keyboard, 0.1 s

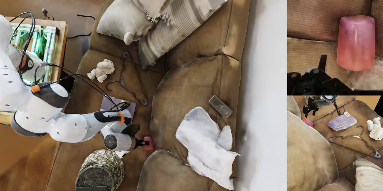R -12 1194 -120, 43 90 -10, 90 -43 5, 78. Camera 1406, 0 99 15, 100 0 0

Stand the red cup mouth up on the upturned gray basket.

> x1
